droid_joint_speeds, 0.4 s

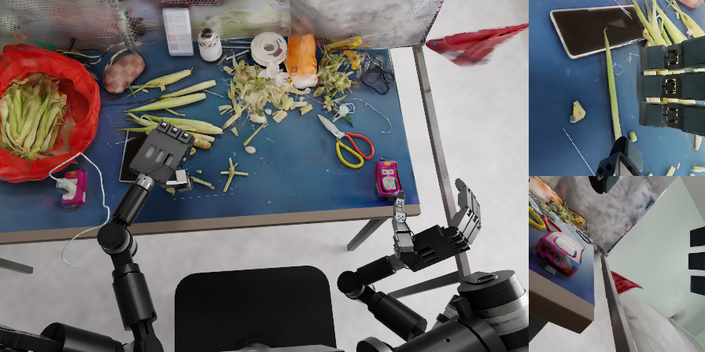R joints 97 -74 -123 -50 87 -126 -8, 349 -462 131, 94 2 -34, -1 100 3, 114, tips -112 -40 144, -161 -173 131, -136 -195 131, -109 -214 123. L joints -83 -113 -126 106 -66 -47 -76, 502 159 67, -2 9 -100, 98 18 -1, 25, tips -111 69 128, -98 99 127, -73 116 126, -51 136 119. Camera 51 -39 1196, 34 -2 -94, -7 -100 0

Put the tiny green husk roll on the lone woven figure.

[0.00, 0.00, 0.00, 0.00, 0.00, 0.00, 0.00, 0.00, 0.000, 0.000, 0.000, 0.000, 0.000, 0.000, 0.000, 0.000, 0.000, 0.000, 0.000, 0.000, 0.04, 0.03, 0.40, -0.24, 0.02, 0.78, -0.24, 0.79, 0.000, 0.000, 0.000, 0.000, 0.000, 0.000, 0.000, 0.000, 0.000, 0.000, 0.000, 0.000]
